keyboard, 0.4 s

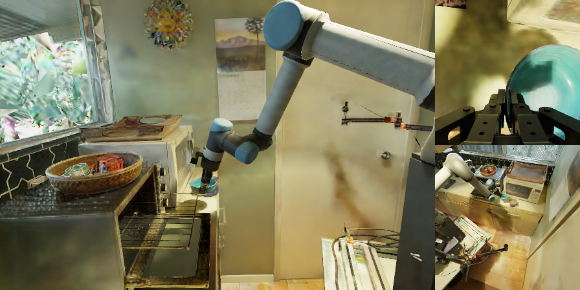R -76 384 941, -30 92 23, 1 -24 97, 5. Camera 496, -1 21 98, 100 4 0

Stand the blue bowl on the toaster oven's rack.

> a5 r76 s80 j1 x4
